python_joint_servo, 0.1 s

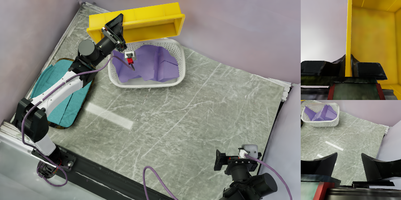R joints -33 65 64 -43 -50 -36, 295 -358 260, 81 39 -44, 43 -90 -2, 86. L joints -11 104 81 30 10 92, 564 200 374, 92 -36 13, 14 0 -99, 13. Camera 87 -132 1241, 26 12 -96, 41 -91 0
right.servo_j([-0.583, 1.138, 1.123, -0.758, -0.877, -0.624])
right.gripper.move(0.086)
left.servo_j([-0.195, 1.810, 1.418, 0.516, 0.178, 1.606])
left.gripper.move(0.013)

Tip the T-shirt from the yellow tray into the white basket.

left.servo_j([-0.206, 1.782, 1.477, 0.426, 0.169, 1.598])
left.gripper.move(0.000)
